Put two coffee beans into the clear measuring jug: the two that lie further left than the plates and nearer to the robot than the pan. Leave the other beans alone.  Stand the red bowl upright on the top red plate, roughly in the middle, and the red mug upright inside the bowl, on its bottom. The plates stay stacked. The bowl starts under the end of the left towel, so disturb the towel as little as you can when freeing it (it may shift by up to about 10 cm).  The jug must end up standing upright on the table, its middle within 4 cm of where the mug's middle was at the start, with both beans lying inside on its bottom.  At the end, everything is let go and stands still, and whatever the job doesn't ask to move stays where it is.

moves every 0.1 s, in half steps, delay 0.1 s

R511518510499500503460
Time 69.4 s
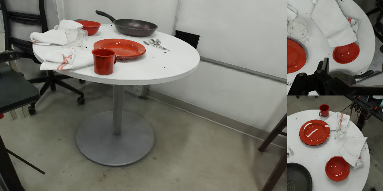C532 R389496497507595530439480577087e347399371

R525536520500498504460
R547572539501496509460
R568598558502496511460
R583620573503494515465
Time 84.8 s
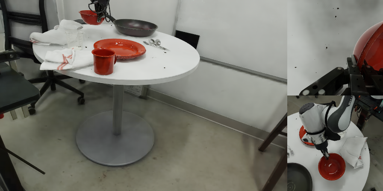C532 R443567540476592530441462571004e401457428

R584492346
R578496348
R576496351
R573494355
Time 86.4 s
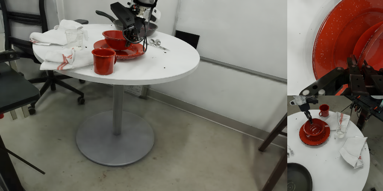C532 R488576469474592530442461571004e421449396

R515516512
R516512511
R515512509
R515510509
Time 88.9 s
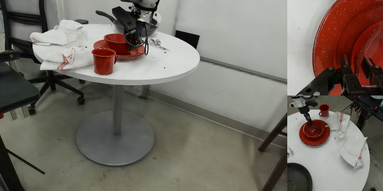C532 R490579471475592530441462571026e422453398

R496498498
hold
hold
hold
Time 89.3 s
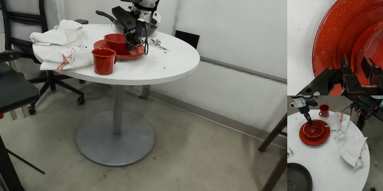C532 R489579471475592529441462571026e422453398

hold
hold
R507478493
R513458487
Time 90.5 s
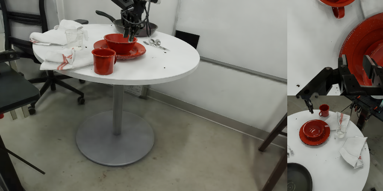C532 R489563447486597518437477574032e412431390

R426500348479500485500
R431496356480500484500
R448490390484500486500
R464488418488498489500
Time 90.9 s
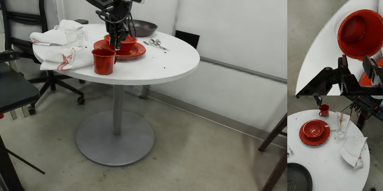C532 R478565424493599508436489576032e404421386

R483486456493500493500
R498488482497500495500
R509490496
R516494502
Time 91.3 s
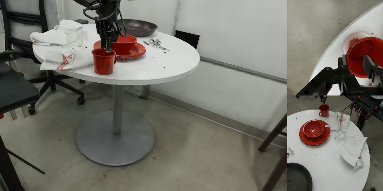C532 R473564416495600505436493576032e399416384

R517494504
R517496504
R517496504
R514496503
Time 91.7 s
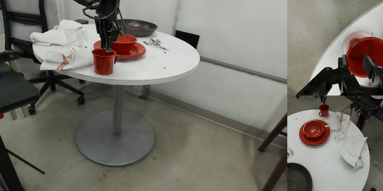C532 R473564416496600505436494576032e399416384

R512498504
R508500505
R505502504
R501504502
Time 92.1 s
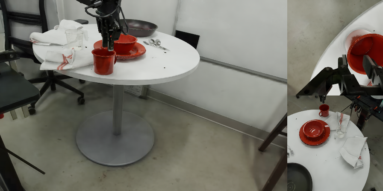C532 R475563416497600505435495576032e399416384

R500504500
R499506498
R500506500
R500506500
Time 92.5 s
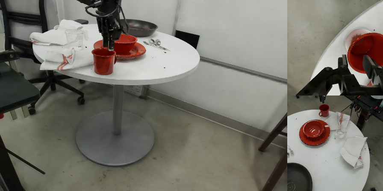C532 R475563416497600505436495576032e399416384

R500504500
hold
hold
hold
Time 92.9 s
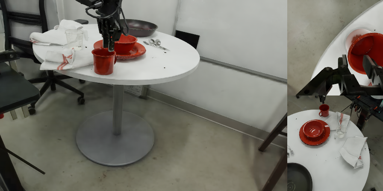C532 R475563417497600504436495576032e400417384

hold
hold
hold
R500520500
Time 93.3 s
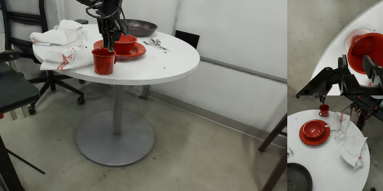C532 R475563417496600504436494576032e400417385

R501540502
R506566501
R512586504
R516580506501500494490
R516568506501500494490
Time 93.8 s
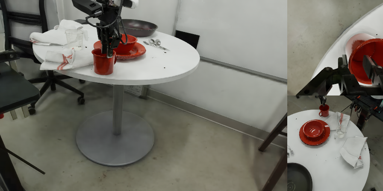C532 R474571416494600504436494577031e404420386

R514544507501500494483
R514526507501500494492
R514510507503500493487
R513504506502500492494
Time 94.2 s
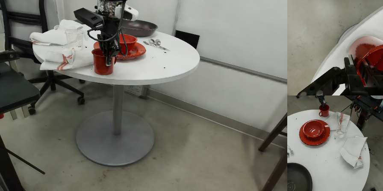C532 R474578416493600503436493577013e408425387

R510502505502500492494
R508502505503500493500
R508504505501500494500
R507504503501500494500
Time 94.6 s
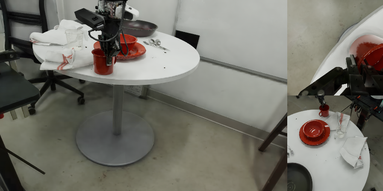C532 R475578417494600503436494577007e408425387

R505504504
hold
hold
hold
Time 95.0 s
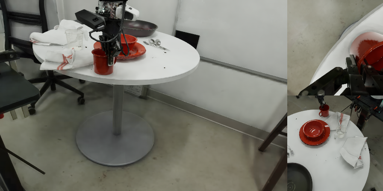C532 R476579417496600504436495576007e409426388

R496498498500500500492
R496498498500500500492
R496498498500500500494
R496498498
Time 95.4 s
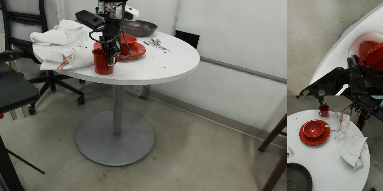C532 R476579417497600504436495576004e409426388

R496498498
R496498498
R496498498
R496498498
R496498498
R496498498
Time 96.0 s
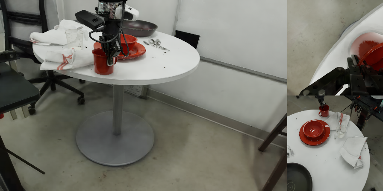C532 R476579417497600504436495576004e409426388

R496472498
R499448498
R500424500
R500404500
R494422499
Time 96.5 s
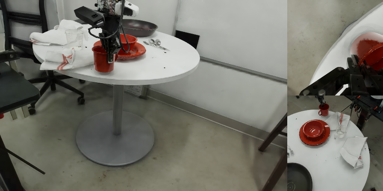C532 R476574417498600504436495576004e406423387

R492444498
R491470497
R492486498
R494492499
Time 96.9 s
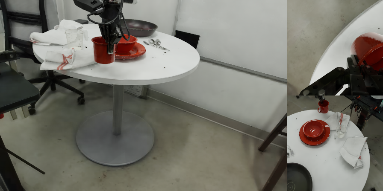C532 R476567417499600505436496576004e402419385

R497492499
R501490502
R504490502
R507492503
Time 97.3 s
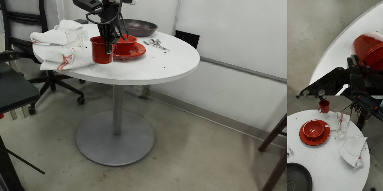C532 R475567417497600504436495576004e401418385

R507494503
R506500501
R504502502
R503504501
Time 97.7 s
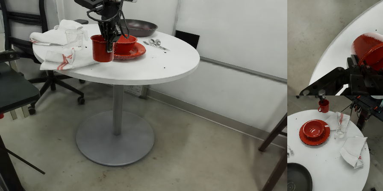C532 R475565417497600504436495576004e401418385

R501504502
R501504502
R501504502
R501504502
R501504502
R501504502
R501504502
R504482507
R506458513
R511438555
R514422591
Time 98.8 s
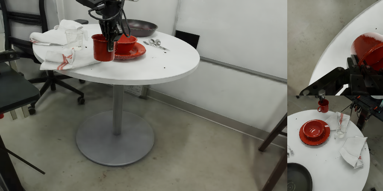C532 R477564418496600504436495577004e401418386

R514416629
R515418649
R517426656
R522434652
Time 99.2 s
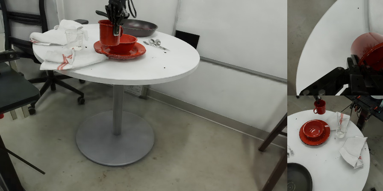C532 R479553436497600504436495576004e398417390

R526454652
R533474655
R534530645
R532576634
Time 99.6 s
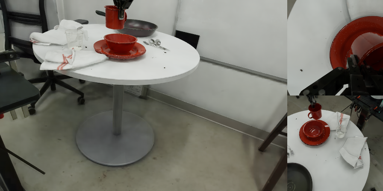C532 R481543459497600504436495576004e398420397

R527624597
R523650566
R521642536
R524622523
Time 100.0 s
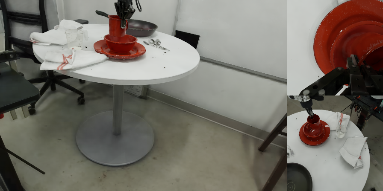C532 R483559472495600502436495576004e405432405

R521582518504500495496
R520548516506500494496
R517522515506500494496
R513510513504500495496
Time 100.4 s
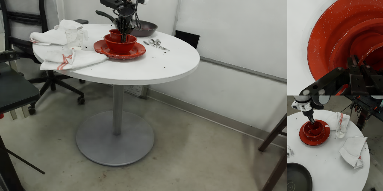C532 R484573473495600502436495576004e410442409

R511508510504500495496
R508510509
R507510507
R507508507
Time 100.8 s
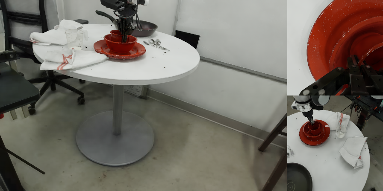C532 R484573473495600502436495576004e411443409

R507506507
R507506507504500495496
R506504506
R502504503
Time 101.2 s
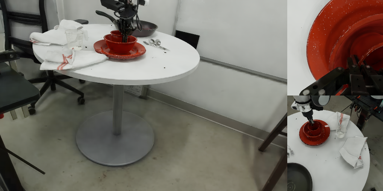C532 R485574474496600503436495576004e411443409

hold
hold
hold
R496502498
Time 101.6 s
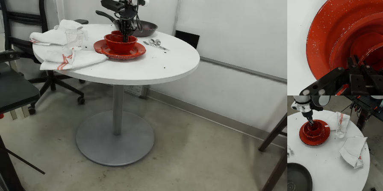C532 R486574475497600504436495576004e411443410

R496502498
R496502498
R496502498
R496502498
R496500498
R496500498501500502516
R496500498501500502516
R496500498501500502516
R499498498501500502507
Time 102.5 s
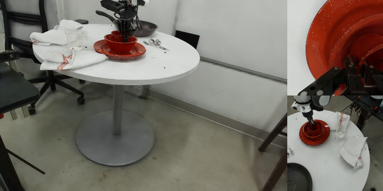C532 R485575474497600504436495576016e411443410

R501494502
R503494501
R503494501
R503494501
R501494502
R502494503
R501496502
R501470502
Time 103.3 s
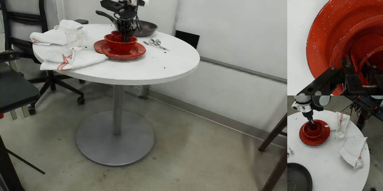C532 R485574474497600504436495577020e411443409

R500444500
R491398501498510501500
R477360498497520502500
R427360504495534503506
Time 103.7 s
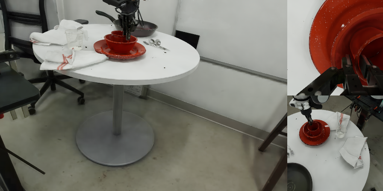C532 R488567475499600506437495578020e409439408

R379378511493544504506
R333434517493546504506
R309484521491544504500
R303520520492542503500
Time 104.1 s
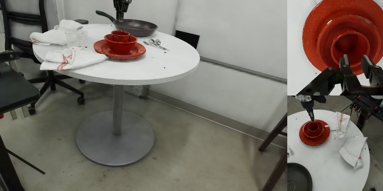C532 R474549481498600506452494588026e399427407

R313538520494540499500
R323542521496540498500
R329540522496538498500
R333534525495538496500
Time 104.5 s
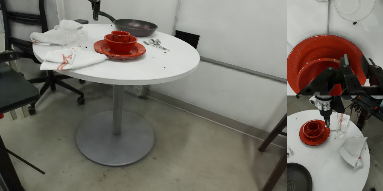C532 R446555487497600503469496595026e388421410

R334532526497538495500
R336530530497538495500
R336532530497538495500
R339532530497536495500
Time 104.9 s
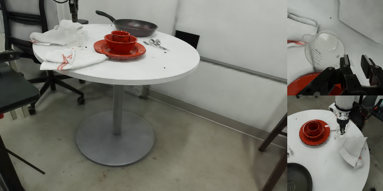C532 R419560493497600502487497599026e379419414

R341534531497536495500
R344534534497536495500
R345538536497536492500
R353548538497536492500
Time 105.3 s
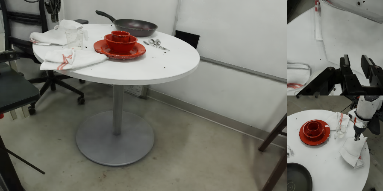C532 R393564499497600501505499600026e369419418

R361560539497536492500
R407570529498530494500
R452574521498524494500
R492558517500516496500
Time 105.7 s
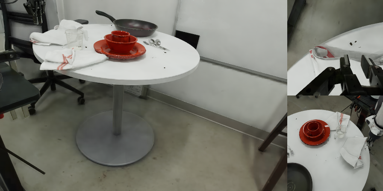C532 R371571503498600500520500598026e360421424

R511540517500510496500
R514524517501506497500
R506514517
R501510516
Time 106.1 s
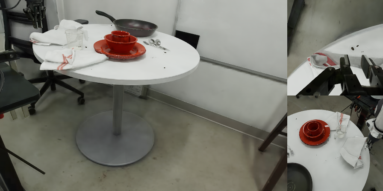C532 R372576503499600500524500597026e359425427

R499510513
R498512511
R498510508
R498508504
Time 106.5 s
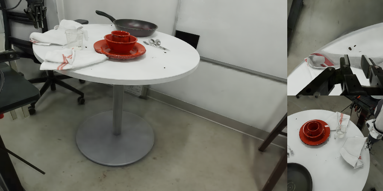C532 R372576504499600500526500597026e359425428

R497504502
hold
hold
R502496499
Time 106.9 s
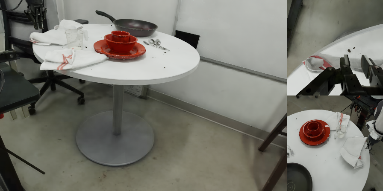C532 R371577505500600500526500597026e359426429

R503496498
R503496498
R503496498
R503496498
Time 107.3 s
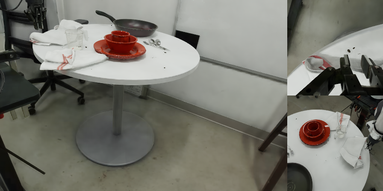C532 R371577505500600500525500597026e359427429

R503496498
R503496498
R502512496
R501528494
R500550493
R502568492
R500566493
R501556497
R502540503
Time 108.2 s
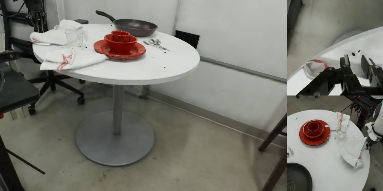C532 R371584503500600500525500597026e359430432

R503526508
R501518509
R502514506
R500514504
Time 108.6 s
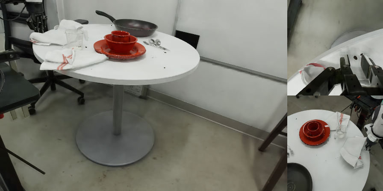C532 R372587503500600500525500597026e360432433

R500514504
R500516504
R500516504
R500516504
R500516504
R500516504
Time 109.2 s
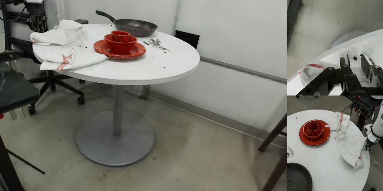C532 R372588504500600500525500597026e360433434

R500516504
R500514504
R499512503
R499512503
